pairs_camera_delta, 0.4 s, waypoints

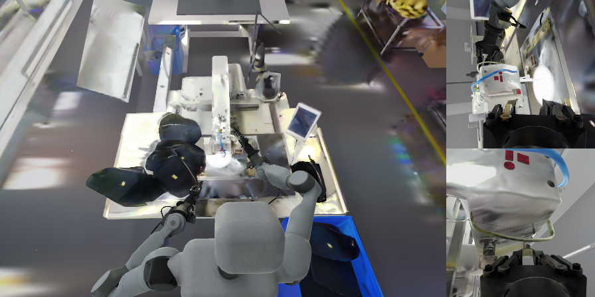R 71 -113 1462, -54 -80 25, 1 -31 -95, 19. L -118 198 1312, 37 -49 79, -17 80 58, 44. Camera 1441, 1 -52 -86

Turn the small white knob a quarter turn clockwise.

R: position x=+0 y=-5 z=-7 rotation rx=-12.7 ry=-0.1 rz=-0.1 grip=-12 | L: position x=+0 y=+0 z=+0 rotation rx=+0.0 ry=-0.1 rz=+0.0 grip=+1
